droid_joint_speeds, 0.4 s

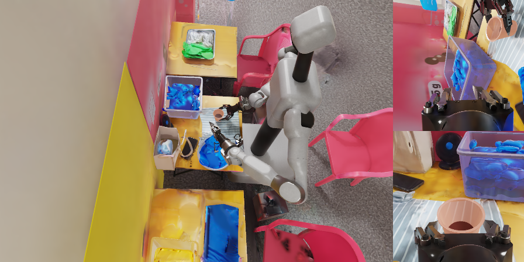R joints -94 68 3 113 14 -15 22, 355 -97 87, 83 17 -54, 20 -98 0, 81. L joints 50 -18 15 -116 36 -18 -1, 412 86 279, 47 -81 -36, -22 28 -93, 40. Camera 468 826 1669, 2 -45 -89, -100 -6 1

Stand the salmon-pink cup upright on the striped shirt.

[-0.08, -0.03, 0.00, 0.08, -0.01, 0.01, 0.02, 0.00, 0.00, 0.00, 0.00, 0.00, 0.00, 0.00, 0.00, 0.54]
